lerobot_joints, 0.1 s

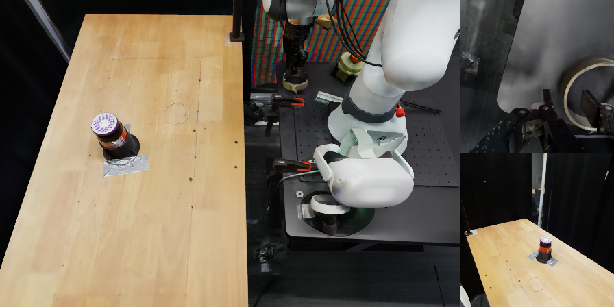R joints -13 8 -36 -165 28 158 -98, 166 -226 19, -6 19 -98, -35 91 20, 38. Camera 326 498 761, 3 -46 -89, -100 -8 1
{"j1.pos": -12.7, "j2.pos": 7.7, "j3.pos": -36.3, "j4.pos": -165.2, "j5.pos": 28.3, "j6.pos": 158.3, "j7.pos": -97.7, "grip.pos": 43}

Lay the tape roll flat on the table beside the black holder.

{"j1.pos": -14.0, "j2.pos": 10.4, "j3.pos": -33.6, "j4.pos": -164.2, "j5.pos": 33.8, "j6.pos": 158.8, "j7.pos": -101.9, "grip.pos": 43}
